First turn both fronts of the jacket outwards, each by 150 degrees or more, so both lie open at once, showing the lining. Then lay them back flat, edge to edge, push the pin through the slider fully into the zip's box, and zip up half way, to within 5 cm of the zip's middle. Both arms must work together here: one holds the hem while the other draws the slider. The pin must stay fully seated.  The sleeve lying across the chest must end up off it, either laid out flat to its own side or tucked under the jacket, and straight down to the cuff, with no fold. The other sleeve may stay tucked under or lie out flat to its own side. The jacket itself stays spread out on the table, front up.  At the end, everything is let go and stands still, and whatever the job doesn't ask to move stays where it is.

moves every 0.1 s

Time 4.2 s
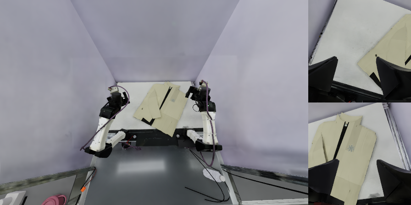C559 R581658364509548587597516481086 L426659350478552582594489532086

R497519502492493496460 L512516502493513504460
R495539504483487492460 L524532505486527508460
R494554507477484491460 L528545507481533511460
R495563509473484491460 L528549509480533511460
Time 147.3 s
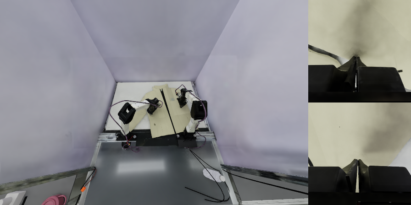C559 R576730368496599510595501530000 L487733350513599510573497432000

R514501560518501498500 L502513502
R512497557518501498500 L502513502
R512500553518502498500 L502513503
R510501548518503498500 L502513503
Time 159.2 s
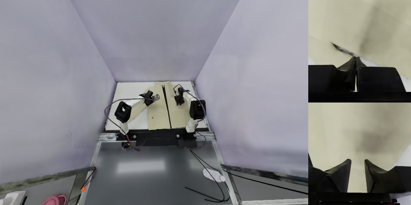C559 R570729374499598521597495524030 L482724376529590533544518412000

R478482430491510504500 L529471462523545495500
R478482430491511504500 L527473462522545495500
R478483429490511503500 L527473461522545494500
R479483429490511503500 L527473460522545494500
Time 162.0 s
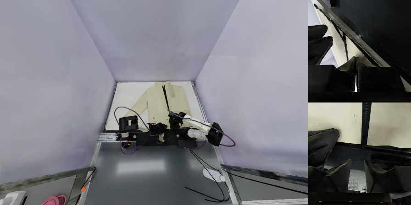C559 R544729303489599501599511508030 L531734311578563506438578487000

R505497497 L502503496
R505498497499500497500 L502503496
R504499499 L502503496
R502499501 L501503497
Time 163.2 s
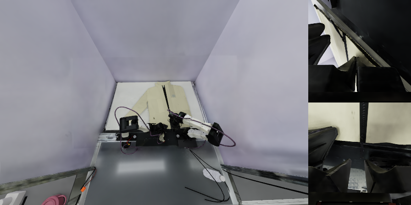C559 R546728302492600500599508508030 L532734311578563506438577487000

L498503499
L498503499
R501503503501499502500 L498503499
R502506506502497503500 L498503499
R501511507502499503500 L498503499
R499516506502500503500 L498503499
R500520503 L498503499
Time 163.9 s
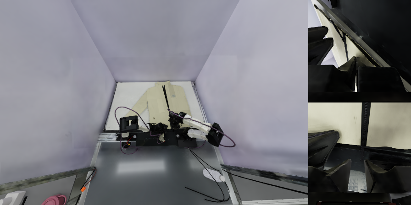C559 R545730304489599502599510509030 L532734311577563506438577487000

R501521501 L498503499
R501518501 L498503499
R503515499 L498503499
R505514497499501499500 L498502499
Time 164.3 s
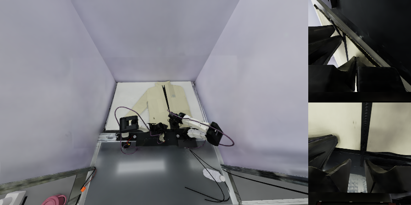C559 R545733304489599502599511510030 L532734311577563506438577487000

R507514495498501499500 L498503499
R508515494497501498500 L498503498
R508514494497501498500 L498503499
R507512495497501498500 L498503499
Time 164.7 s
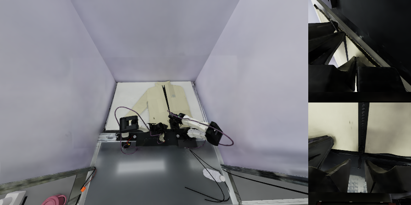C559 R546735303491600501599509509030 L532734311577563506438577487000

R505509497 L498503499
R504508497 L498503499
R505507497 L498503499
R505507497 L498503499
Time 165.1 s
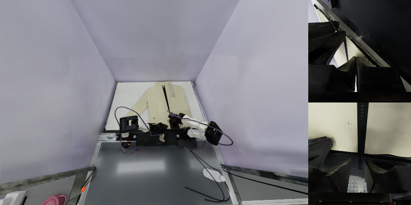C559 R546736303491600500599509509030 L532734311577563506438577487000

R504506497 L498503499
R502504498 L498502499
R500502499 L498502499
L498503499
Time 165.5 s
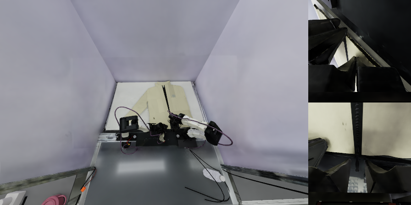C559 R547737303492600500599508508030 L532734311577563506438577487000

L498503499
L498503499
L498503499
R500500499500500500470 L498503499
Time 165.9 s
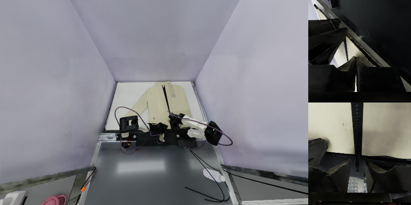C559 R547737303492600500599508508024 L532734311577563506438577487000

R500499499500500500470 L498502499
R500500499500500500481 L498502499
R500499499500500500492 L498503499
R500499499500500500492 L498503499
R500499499500500500492 L498502499
L498502499
L498503499
L498503499
L498503499
L498503499
L498503499
L498503499
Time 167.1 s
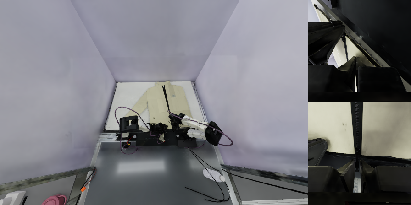C559 R547737303492600500599508508009 L532734311577563506438577487000

L498502499
R500500505500498500492 L498503499
R499499511501496501492 L497503499
R499498516501496501492 L496504498
R497497521501496501492 L495505498
R496496530503497501492 L494506498
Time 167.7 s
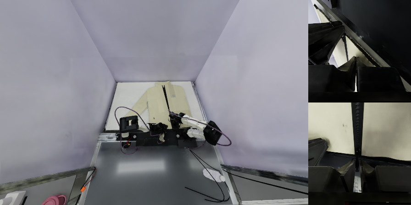C559 R547737304490599496599510510009 L532734311577563506438577487000

R495496537505497500492 L494506498
R495496544507497500492 L493506498
R495497549508497500492 L493507498
R495497554508498500492 L493506498
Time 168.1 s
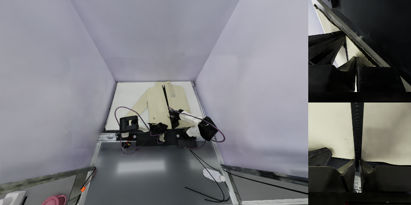C559 R547737310491599492599510510009 L532734311578563506438578487000

R495498557509498500492 L493507498
R495498558509498500492 L493507498
R496498559509498500492 L493506498
R496498560509498499492 L493506498
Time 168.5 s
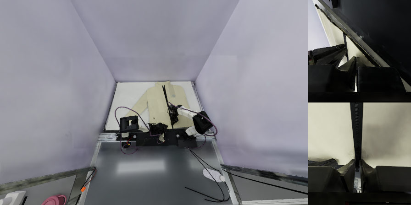C559 R546736321491599491599510509009 L532734311578562506439578487000

R496498560509498499492 L494506499
R497497559509498499492 L494506499499500503500
R498497558508499499492 L495506499499500503500
R498497557508499499492 L495505499499500503500
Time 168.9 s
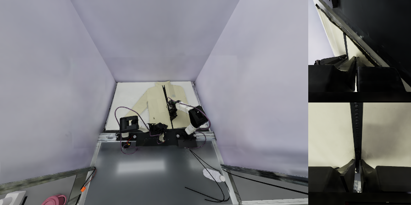C559 R545736333491599492599510509009 L532734311579561506440579487000

R498497556507499499492 L495505499
R498497555507498499492 L495505499499500503500
R498497554506499499492 L496505499
R498497554506499499492 L495505499
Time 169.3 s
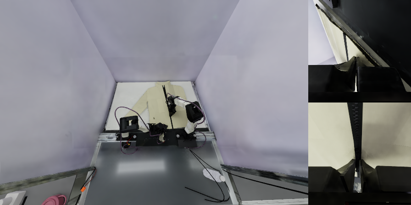C559 R544736345492599492599509508009 L532734311579561506440579487000

R499497553506499499492 L495505499
R499497553506499500492 L495505499
R499497552505499500492 L495505499499500503500
R499497552505499499492 L495505499499500503500
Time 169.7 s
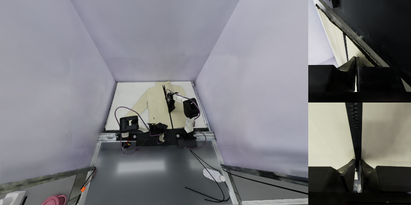C559 R543736357492599492599509508009 L532734311579561506440579487000

R500497551505499499492 L495505499
R500497551505499499492 L495505499499500503500
R500497548505499500492 L495505499499500503500
R501498540505499500492 L495505499499500503500
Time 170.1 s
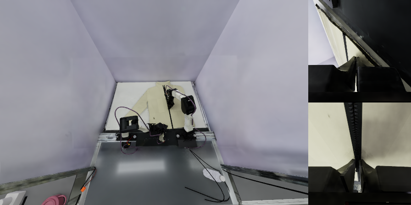C559 R542736368492599491599509508009 L532734311579561506440579487000

R501498535506499500492 L495505499
R501498532507499500492 L496505499
R500499532507500500492 L495505499
R500500531507500500492 L495505499
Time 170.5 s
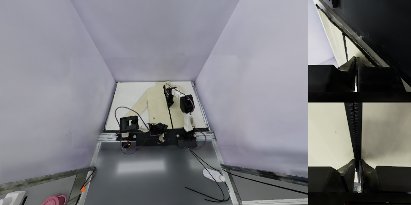C559 R541735373492599492599509508009 L532734311579561506440579487000

R500500530507500500492 L496505499
R500500528507500501492 L496505499
R500499528507500501492 L496505499
R500499527508500501492 L495505499
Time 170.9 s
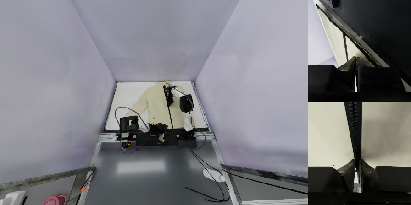C559 R541736376492599493599509508009 L532734311579561506440579487000

R499499526507499501492 L495505499
R500499523507499501492 L496505499
R500499522507499501492 L496505499
R500500519506499501492 L496505499
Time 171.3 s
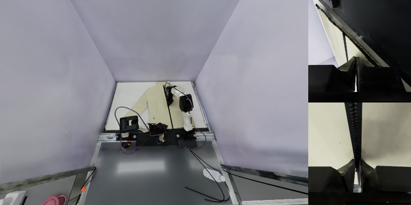C559 R541736377492599494599509508009 L532734311579561506440579487000

R500500519506500501492 L496505499
R500500519506500501492 L495505499
R500499518506500501492 L496505499
R500499516506500500492 L496505499
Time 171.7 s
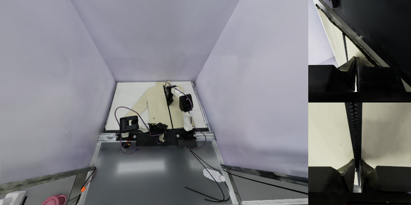C559 R540736379491599495599509508009 L532734311579561506440579487000

R501500512505500500492 L496505499
R501500510504500500492 L496505499
R501501507 L496505499
R501500505 L496505499
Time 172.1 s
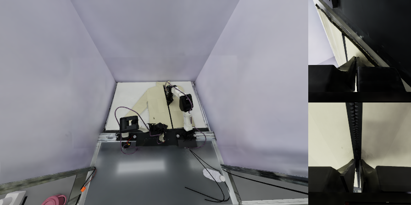C559 R540735381491600497599510508009 L532734311579561506440579487000

R501501503 L496505499
R501501503 L496505499
R501501502 L496505499
R501501502 L496505499
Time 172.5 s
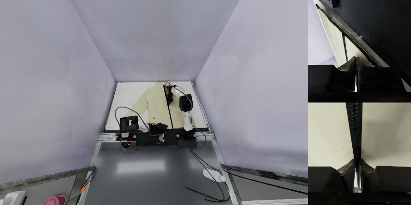C559 R540736381491600498599509508009 L532734311579561506440579487000

R501500502 L496505499
L496505499
L496505499
L496505499
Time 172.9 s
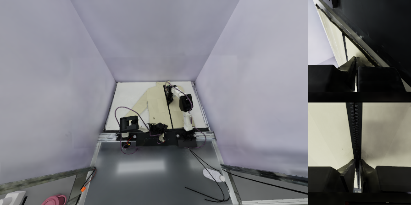C559 R540736382491600499599509509009 L532734311579561506440579487000

L496505499
L496505499
L496505499
L495505499
L496505499
R501500499500500500518 L496505499
R501500498499500500518 L496505499
R501500498499500500516 L496505499
R499500492497499500500 L496505499
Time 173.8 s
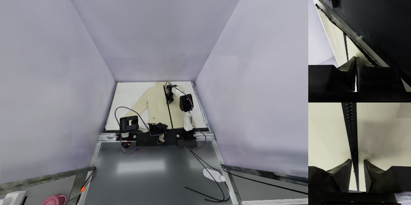C559 R542736385492600503599508508026 L532734311579561506440579487000

R496501488495499501500 L496505499
R496501487495499501500 L496505499
R497501488495499501500 L496505499
R498501489496499500500 L496505499
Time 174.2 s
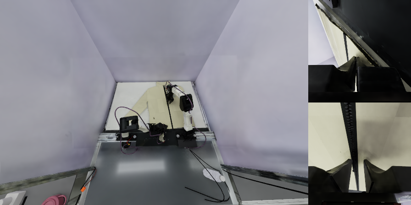C559 R542735385492600503599508508026 L532734311579561506440579487000

R498501490496499500500 L496505499
R498501492497499500500 L496505499
R497501494 L496505499
R498502496 L496505499
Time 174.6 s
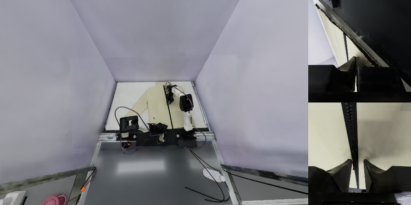C559 R542735383492600500599508508026 L532734311579561506440579487000

R499502497 L496505499
R500502499 L496505499
L496505499
L496505499
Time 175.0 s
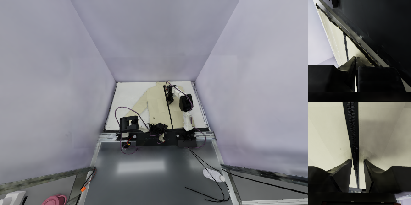C559 R541736382492600499599508508026 L532734311579561506440579487000

L496505499
R502492496498500500500 L491502498499500506500
R503483491496500499500 L486499497498500510500
R503475491496500499500 L487490497498500510500
R502468495 L491481498498500508500
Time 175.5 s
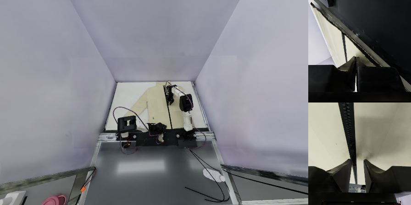C559 R542734379494600494599507508026 L528734311574567505434574485000

R500463506504500501500 L496470501497497503500
R500462513508500502500 L500461505496495498500
R504457516516498502524 L495452511488481490540
R508451518525497503524 L492443517481469483540
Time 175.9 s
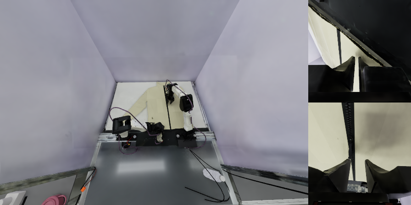C559 R542728381493600497599508510040 L522731310568573505430567473022

R514443510530497503518 L483439522477460479540
R519440505532497503500 L468447525475456480513
R522441503531497502500 L461451527475455481509
R525446503530498501500 L459451527476455481500
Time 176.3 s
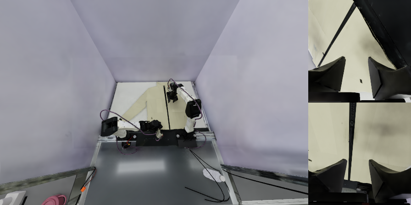C559 R546712376488597519598509516050 L509722314570569516455560434050

R527451502529498500500 L460450525476456481500
R527452500528498500500 L460451524476456481500
R525450500529497501500 L460453523476457482500
R525449501530497501500 L460453522476457482500
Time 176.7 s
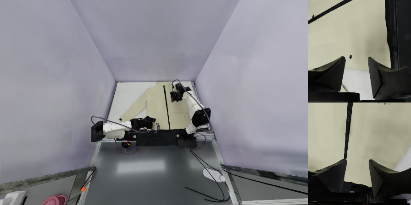C559 R553700372485591538597507521050 L493715319567569528495542409050

R524449500530497501500 L462449521477458482500
R523448499529497502500 L467442521478459480500
R521448499529497502500 L470436522479460478500
R521448499529496503500 L470437521479461478500
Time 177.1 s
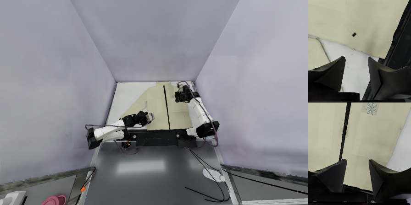C559 R560688368483580558597502525050 L478706325557572539540517410050

R522451496528499503500 L472430532487464477500
R525452494526501502500 L474422543497467477500
R518464499520502502500 L487433536504479481500
R509474505514501501500 L500448525508490485500
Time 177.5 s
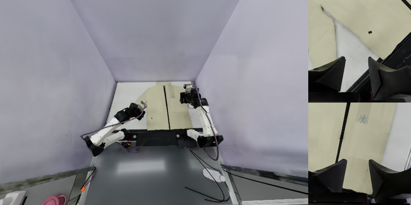C559 R567677363482567572597500524050 L466694334550571549571499429050

R502486511509500501500 L509464513509499489500
R501491512507500501500 L512468510510502491500
R501491512507500501500 L513466513512502491500
R501489512507500501500 L513465514513502491500
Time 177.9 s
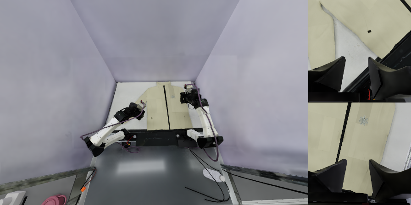C559 R567677364482566573597500525050 L466693333550572548572497430050

R502489511507501500500 L512466514513502491500
R502491508505501500500 L511471513511502492500
R501493505504501500500 L509480510509502494500
R501496503 L506488507506502497500
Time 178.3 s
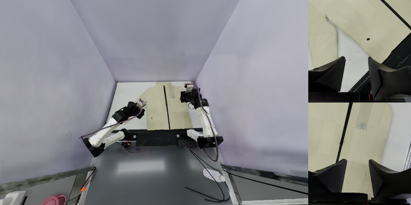C559 R567675366481562576597499525050 L469686335555564553571497430050

R501498501 L503495505504501499500
L501498503
hold
R501500498
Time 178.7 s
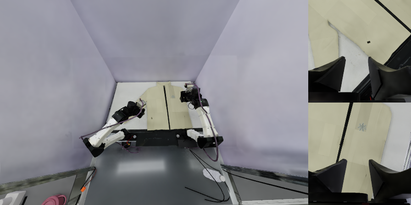C559 R567674367481561577597499525050 L469685337556562555570499429050

L499502499
L499502499
L499502499
L499502499
L499502499
L499502499
L499502499
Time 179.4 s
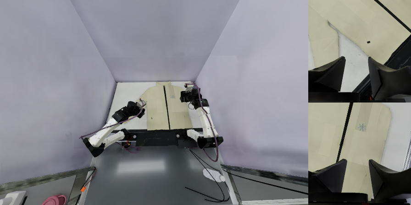C559 R567674366481561577597499525050 L470685336557562554570499429050

L499502499
L499502499
L499502500
L499502500
L499502500
L499502500
L499502500
L499502500
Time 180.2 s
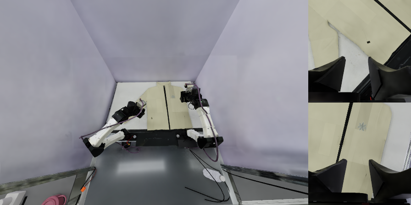C559 R567674366481562577597499525050 L470685336557562554570499428050

L499502500
L499502500
hold
hold
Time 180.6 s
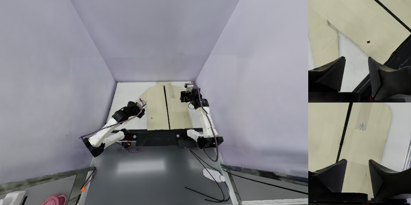C559 R567674366481562577597499525050 L470685336557562554570499428050

hold
hold
hold
hold
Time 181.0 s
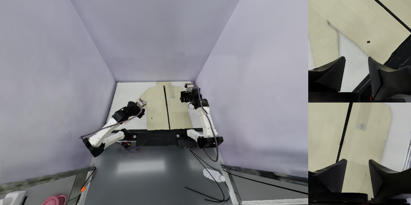C559 R567674366481562577597499525050 L470685336557562554570499428050

done
